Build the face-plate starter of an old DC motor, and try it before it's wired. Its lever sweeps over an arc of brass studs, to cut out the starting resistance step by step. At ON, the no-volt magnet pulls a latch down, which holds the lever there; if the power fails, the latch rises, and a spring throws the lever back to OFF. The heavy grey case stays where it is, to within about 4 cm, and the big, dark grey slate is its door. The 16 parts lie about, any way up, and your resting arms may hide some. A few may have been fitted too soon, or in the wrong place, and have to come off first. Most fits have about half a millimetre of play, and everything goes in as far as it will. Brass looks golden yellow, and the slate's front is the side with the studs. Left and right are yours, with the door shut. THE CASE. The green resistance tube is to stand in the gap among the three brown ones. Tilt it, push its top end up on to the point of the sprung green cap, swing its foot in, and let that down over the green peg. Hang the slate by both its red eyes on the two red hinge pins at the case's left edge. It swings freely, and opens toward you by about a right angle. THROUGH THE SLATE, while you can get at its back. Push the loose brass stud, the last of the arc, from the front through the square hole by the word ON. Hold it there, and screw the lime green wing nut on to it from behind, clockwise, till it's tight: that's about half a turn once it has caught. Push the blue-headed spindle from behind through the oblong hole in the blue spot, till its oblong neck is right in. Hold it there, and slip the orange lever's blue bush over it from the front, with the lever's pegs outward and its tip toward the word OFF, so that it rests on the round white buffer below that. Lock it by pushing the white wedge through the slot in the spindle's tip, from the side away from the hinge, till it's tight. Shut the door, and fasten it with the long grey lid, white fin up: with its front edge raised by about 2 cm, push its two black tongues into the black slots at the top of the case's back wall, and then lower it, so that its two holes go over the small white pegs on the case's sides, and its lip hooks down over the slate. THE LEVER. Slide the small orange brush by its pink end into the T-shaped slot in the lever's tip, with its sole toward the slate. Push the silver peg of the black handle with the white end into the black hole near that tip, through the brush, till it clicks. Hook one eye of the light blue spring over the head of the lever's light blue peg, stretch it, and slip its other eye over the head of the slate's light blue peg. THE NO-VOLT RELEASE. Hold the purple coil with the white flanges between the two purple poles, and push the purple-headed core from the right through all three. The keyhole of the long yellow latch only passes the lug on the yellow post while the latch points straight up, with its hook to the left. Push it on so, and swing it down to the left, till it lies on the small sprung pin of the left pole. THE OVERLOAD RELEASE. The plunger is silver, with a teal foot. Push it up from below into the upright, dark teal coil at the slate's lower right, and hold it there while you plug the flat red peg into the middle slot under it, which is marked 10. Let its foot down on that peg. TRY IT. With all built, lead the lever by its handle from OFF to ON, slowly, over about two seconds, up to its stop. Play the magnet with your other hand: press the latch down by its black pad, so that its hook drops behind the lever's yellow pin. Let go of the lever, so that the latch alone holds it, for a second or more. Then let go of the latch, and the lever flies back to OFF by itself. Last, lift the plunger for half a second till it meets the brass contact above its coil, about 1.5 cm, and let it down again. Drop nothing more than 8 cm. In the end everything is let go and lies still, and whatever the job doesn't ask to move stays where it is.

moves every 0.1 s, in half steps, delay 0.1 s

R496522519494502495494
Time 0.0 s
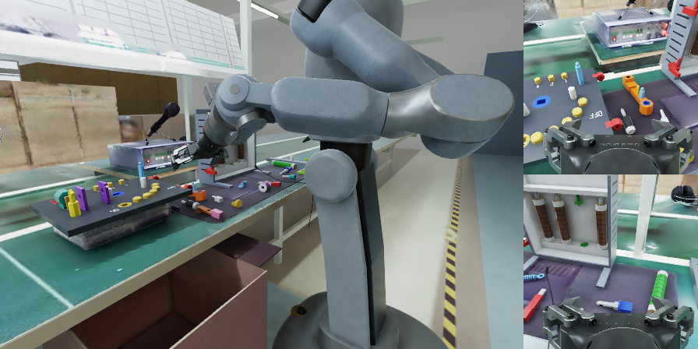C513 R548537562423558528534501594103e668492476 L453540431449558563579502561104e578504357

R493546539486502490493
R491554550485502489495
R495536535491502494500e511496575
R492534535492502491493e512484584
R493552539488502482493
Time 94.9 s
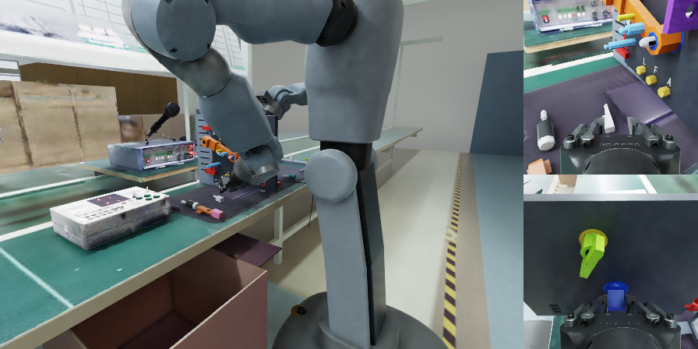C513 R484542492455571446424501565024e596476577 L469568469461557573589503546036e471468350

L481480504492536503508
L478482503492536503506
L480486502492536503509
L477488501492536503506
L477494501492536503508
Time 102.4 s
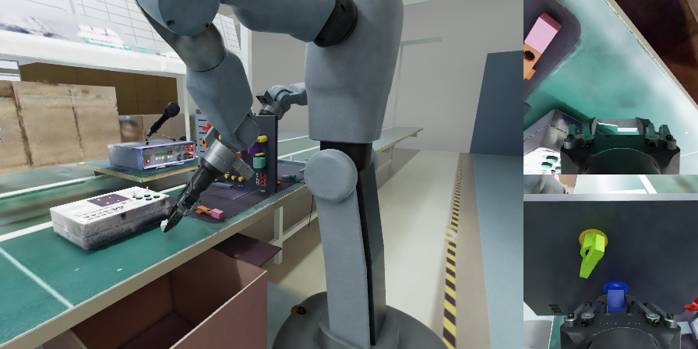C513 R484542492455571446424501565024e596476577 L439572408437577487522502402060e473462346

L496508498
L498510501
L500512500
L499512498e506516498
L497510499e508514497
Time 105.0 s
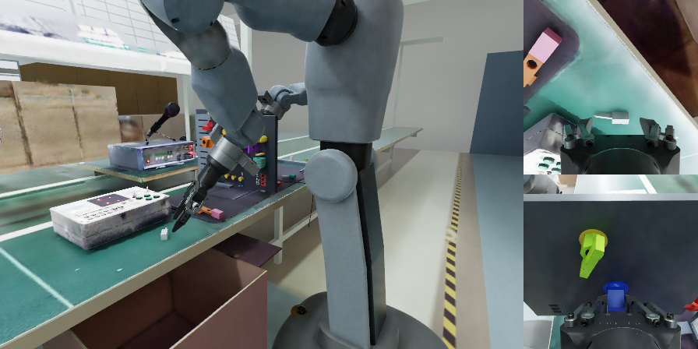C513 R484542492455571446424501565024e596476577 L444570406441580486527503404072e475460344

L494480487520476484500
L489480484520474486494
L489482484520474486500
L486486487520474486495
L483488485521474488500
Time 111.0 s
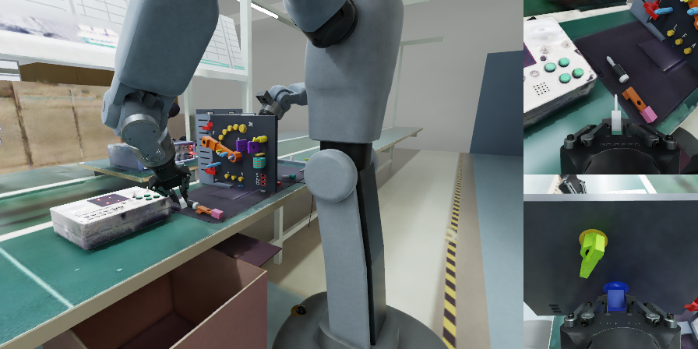C513 R484542492455571446424501565024e596476577 L451559420505576565590469529014e496436331

L537486543517488471490
L538486544516490470490
L538486544516490470490
L536486545517490471490
L539488543517490469490e473512514
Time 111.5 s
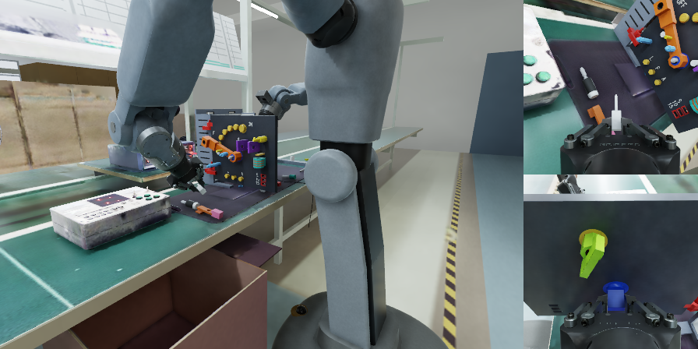C513 R484542492455571446424501565024e596476577 L461554433517561577575441531014e491440333

L539488543517490469490e471512515
L538488542516490470490
L539486543517490471490
L541488545516490470490
L543488545516490470490
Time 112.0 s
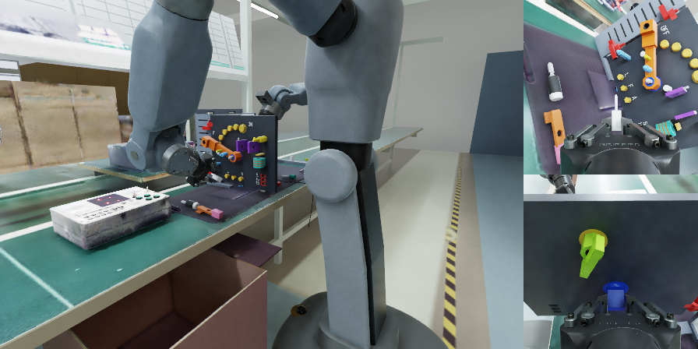C513 R484542492455571446424501565024e596476577 L470549446523542588553419525014e485445336

L543484545517490469490
L543486545517490469490
L543486545516490470490
L543486545516490470490
L541486542517490471490
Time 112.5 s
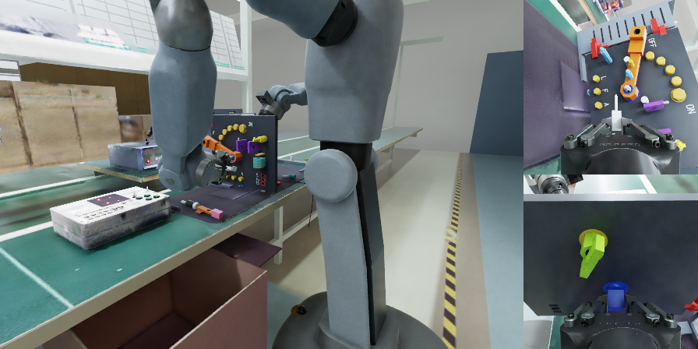C513 R484542492455571446424501565024e596476577 L479544459522521595526405515014e479452340

L529494524510494483490
L522496519507496485490
L519492521509494484490
L525494522509496484490
L520496515505496487490
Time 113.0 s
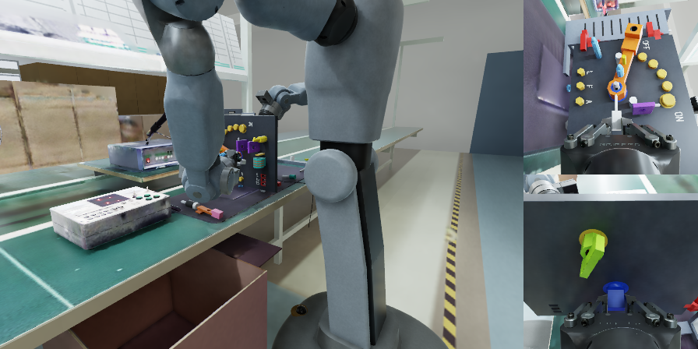C513 R484542492455571446424501565024e596476577 L485540467518507598509401506014e476459343

L512498511504498492490
L507500510504498495490
L500502510
L500502507499500496490
L498502508501498494490
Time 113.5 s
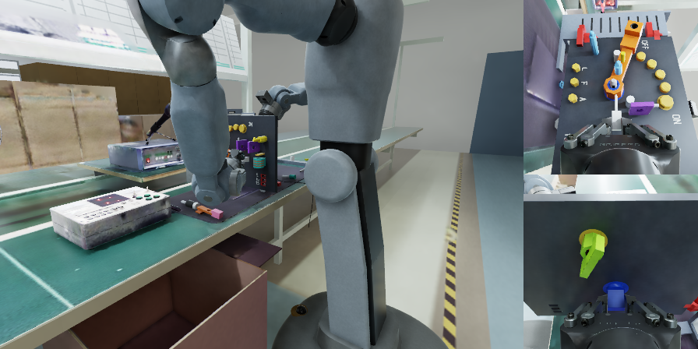C513 R484542492455571446424501565024e596476577 L487539470516503599503400502014e474463345

L497500509
L497500509502500499490
L496502505
hold
hold
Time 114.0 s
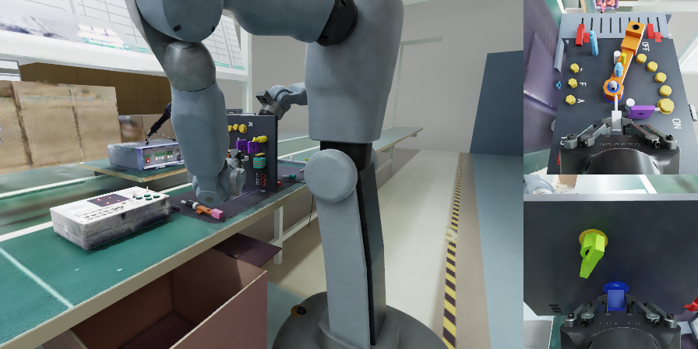C513 R484542492455571446424501565024e596476577 L487539472516501599500400501014e474464346

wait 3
L498504501501498497490
L498506501
L498506501
L496504501
L493500505
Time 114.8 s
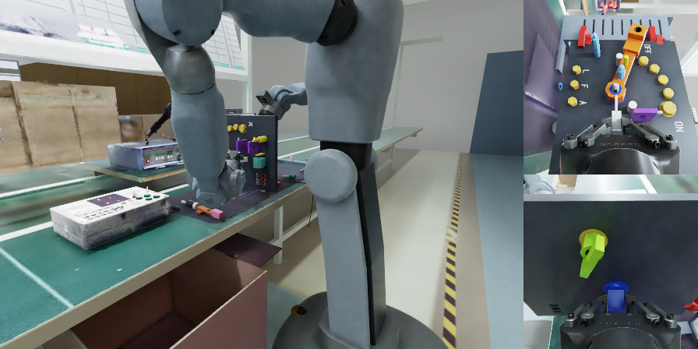C513 R484542492455571446424501565024e596476577 L486540473515501599499400501014e473465346

L490500507
L488500508
L490500507
L490500507
L491500508
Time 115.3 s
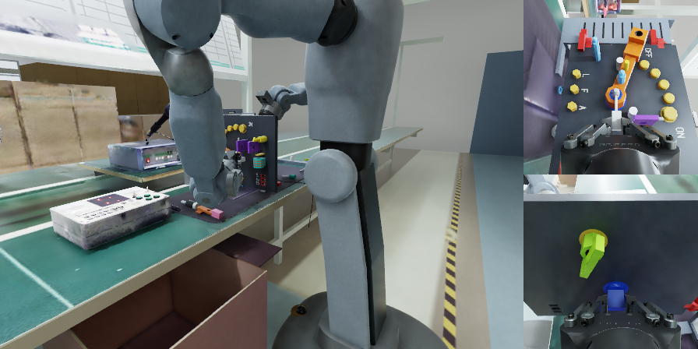C513 R484542492455571446424501565024e596476577 L484540474515501599499400501014e473466347

L492500506
L495500503
hold
hold
hold
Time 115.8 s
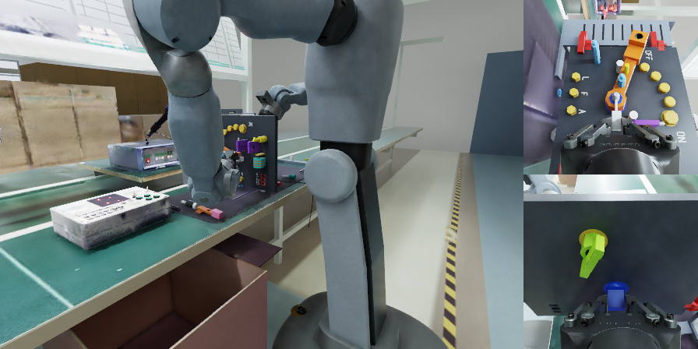C513 R484542492455571446424501565024e596476577 L482540475515501599499400501014e472467348

hold
L498500504
L493500507501502497490
L491498508
L488498508
L493500505
L492500506
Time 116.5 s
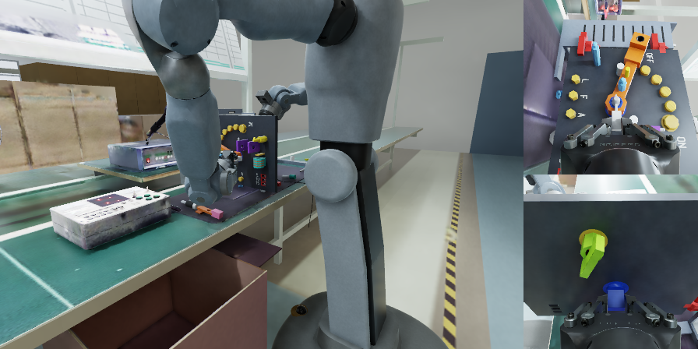C513 R484542492455571446424501565024e596476577 L481540477516501599498400501014e472467348

L490500510
L488500511
L488498508
L488498508
L488498508
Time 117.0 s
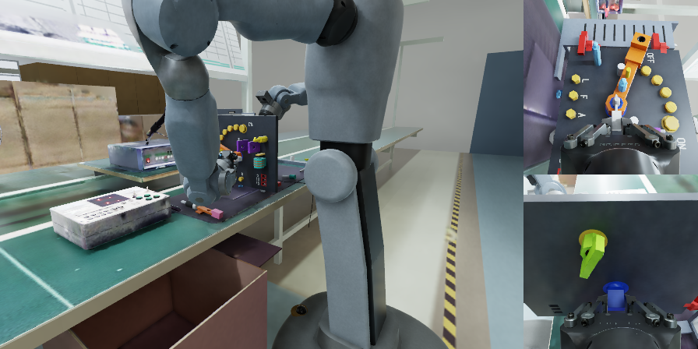C513 R484542492455571446424501565024e596476577 L481540477517500599497400501014e472468349

L488498508
L488498508
L488498508
L488498508
L488498508
L488498508
L488498508
L488498508
L488498508
L488498508
L492500506
L497500502500500500490
L497500502500500500514
Re497490502 L496500505500500500510
Re498490504 L498500504500500500508
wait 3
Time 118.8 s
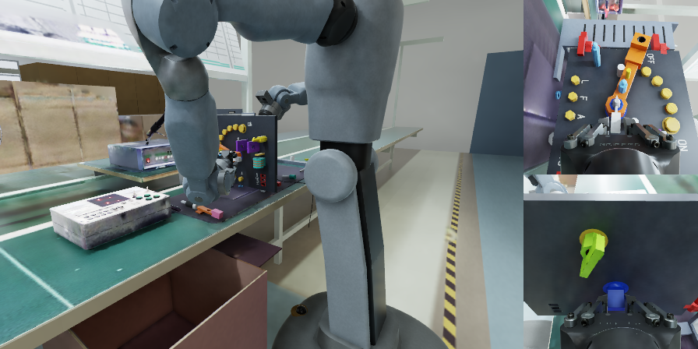C513 R483542492455571446424501565024e596475577 L480540478517500599497400501023e471468349

hold
R501500502500500500514 L492500474501498502500
R501500502500500500512 L485500450
R512480518500500500510 L477492460498506504496
R527466535e537454511 L475478485502516506500
R529476556506500498500e538448510 L470462509506522508491
R531498563512498492500 L471466515503522508493
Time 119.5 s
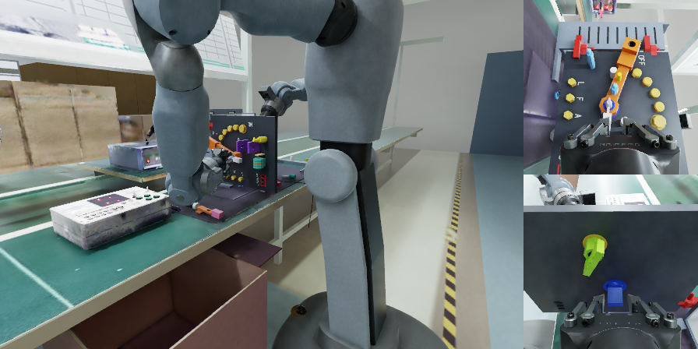C513 R487537496455570445423501564034e600470579 L476537471525500597499400500019e472464347

R527508564512500492500 L474468518503518505495
R523510565512502492500 L485474525502514503494
R528518568512502489500 L496478529501512502495
R526518572515500490500 L501476533501512502500
R516514552510502493500 L500486522499508503500
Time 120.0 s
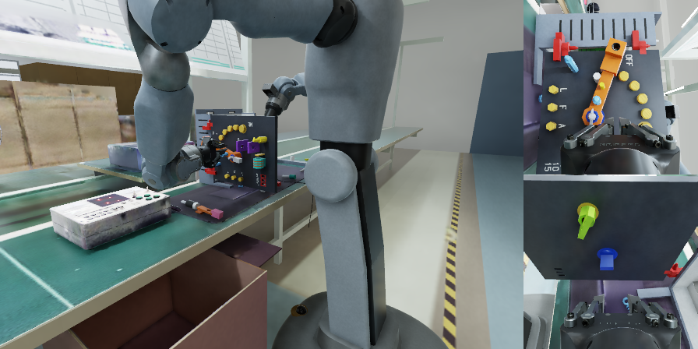C513 R494539512461579452422500563034e607462579 L473530477539499592502400498008e469466350

R517512549509502492500 L510488532497502499493
R528516561512500489500e511474502 L523490545495500496493
R525516575513502491500e514472500 L536482555499502496500
R518512551508502494500 L525486536
R518512551510500493500 L513492515
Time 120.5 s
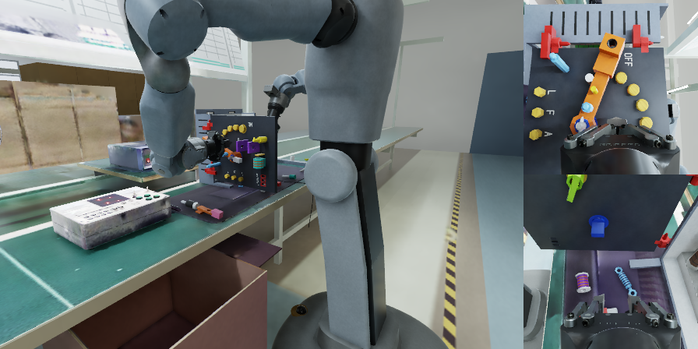C513 R499541525467585460422499563034e610457579 L477527487540501592500400501000e468467353

R525516561512500489500 L501496504
R525516575512502489500
R518512551508502494500
R518512551510502493500
R528516561512500489500
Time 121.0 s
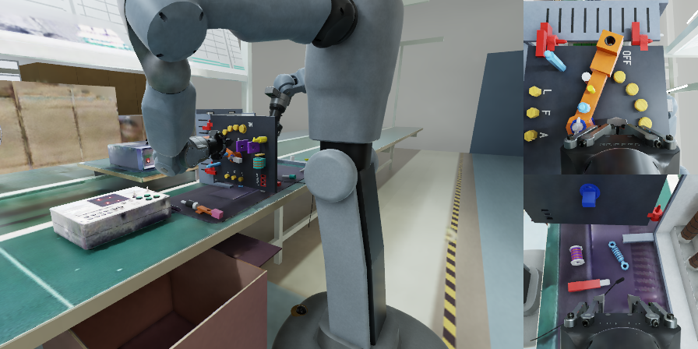C513 R505544538473590467422499562034e612454579 L477527488540500591500400500000e467468353

R528516573512502489500
R518512551508502494500
R518512551510502493500 Le492488506
R528514561512500489500 Le492488506
R528516573512502489500
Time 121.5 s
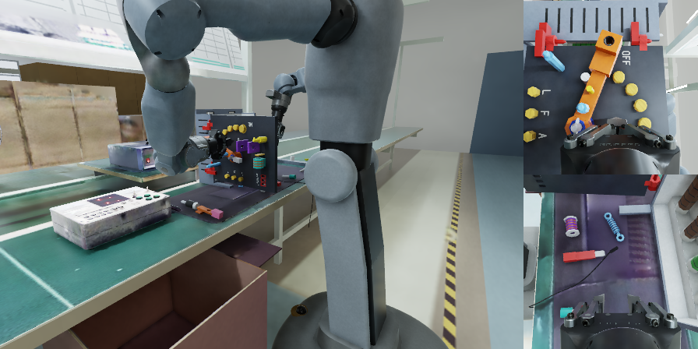C513 R511547552480595476421499562034e613452579 L477526488540500591500400500000e467467354

R520512550508502494500
R520512550510502493500
R528514561512500489500
R528514573512500489500
R518510548508500494500
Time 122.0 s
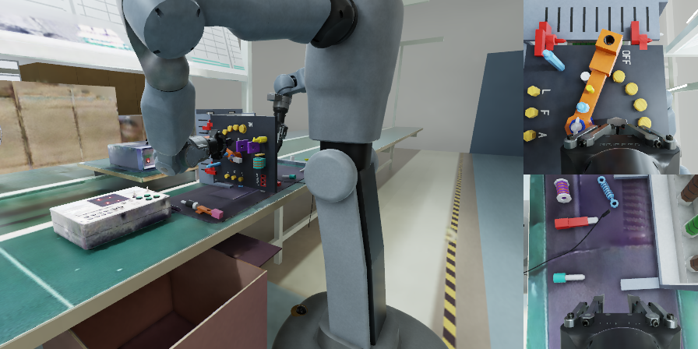C513 R517550567487598485421499561034e614451579 L477526488541500591500400500000e466466354

R518512548510502493500
R526514560512500489500
R529516570512502489500 Le492490506
R518510548508502494500 Le492488506
R521512548510500493500
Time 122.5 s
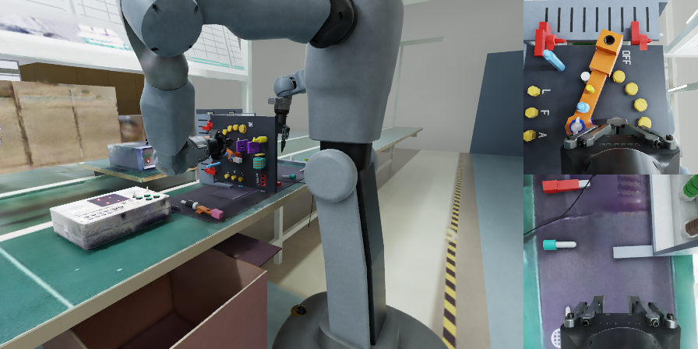C513 R522552581494600494421499561034e613450579 L477527488541500591500400500000e466466355

R528514561510500490500
R529516570512502489500
R520510550510502493500
R520510547510500493500
R526512560510500490500
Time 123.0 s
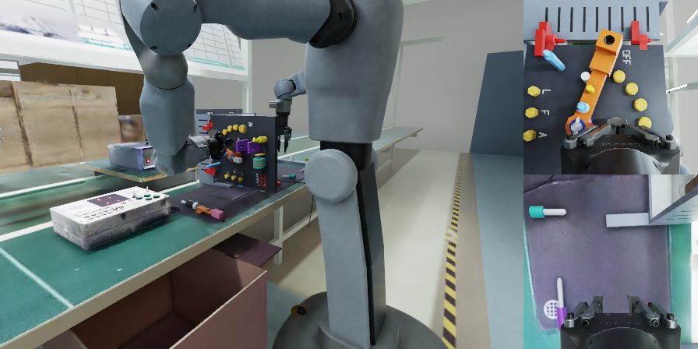C513 R527555594500600503420498561034e612449579 L477527488541500591500400500000e465465355

R530514569512500489500
R521510548510500493500
R522512546509502492500 Le493490505
R525514561510500490500 Le492488506
R530514572513500491500
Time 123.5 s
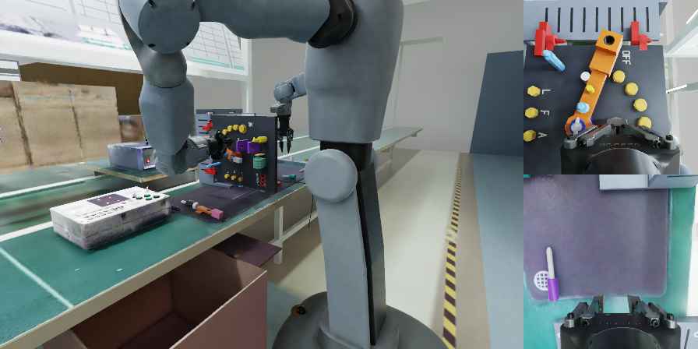C513 R533557607507599512420499560034e610449580 L477526488541500591500400500000e465464356

R524510549510502493500
R522512546509502492500
R526514560510500490500
R534516567512500489500
R526512548510502493500
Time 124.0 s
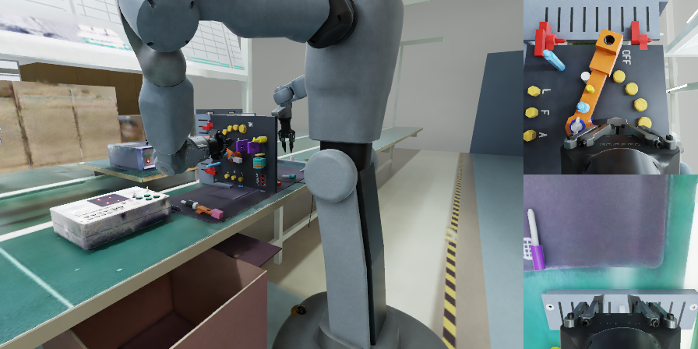C513 R539559622514597521419499559034e607449580 L477527488541500591500400500000e464464356

R518510536508500494496
R517508539507500493500
R518510536505500494500
R516508530507502495500 Le495490506
R516508523505502497500 Le493488507
